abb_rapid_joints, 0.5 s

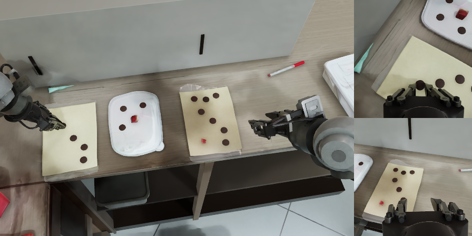R joints 53 8 -89 126 119 -36 39, 497 -255 154, 62 17 -77, 26 -97 0, 53. L joints -46 -57 120 -56 -77 16 48, 632 306 30, 17 -30 -94, -86 -50 0, 20. Camera 118 27 916, 48 -8 -88, -16 -99 0
T_ROB_R: MoveAbsJ [53.1,8.5,-88.9,126.0,118.9,-36.0,39.0], vmax, fine, tool0;
T_ROB_R: g_MoveTo 53.3;
T_ROB_L: MoveAbsJ [-45.9,-57.0,120.1,-56.4,-77.3,16.1,48.0], vmax, fine, tool0;
T_ROB_L: g_MoveTo 20.2;

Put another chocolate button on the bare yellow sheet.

T_ROB_L: MoveAbsJ [-43.7,-56.4,118.1,-55.4,-75.6,16.1,47.7], vmax, fine, tool0;
T_ROB_L: g_MoveTo 11.8;
